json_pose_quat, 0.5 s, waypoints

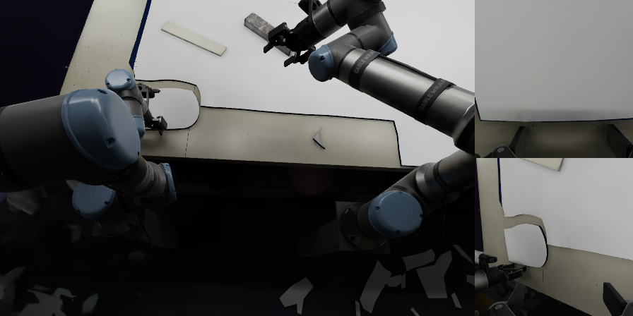R 452 -69 271, 0 62 -79, 0 -79 -62, 88. L 302 362 6, 0 0 -100, 4 -100 0, 87. Camera -178 25 955, 39 0 -92, 5 -100 2
{"right": {"position": [0.452, -0.069, 0.271], "rotation": [0.325, -0.946, -0.002, 0.002], "gripper": 0.088}, "left": {"position": [0.302, 0.362, 0.006], "rotation": [0.001, 1.000, 0.019, 0.002], "gripper": 0.087}}

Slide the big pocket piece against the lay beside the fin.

{"left": {"position": [0.332, 0.367, 0.003], "rotation": [0.002, 1.000, -0.015, 0.001]}}
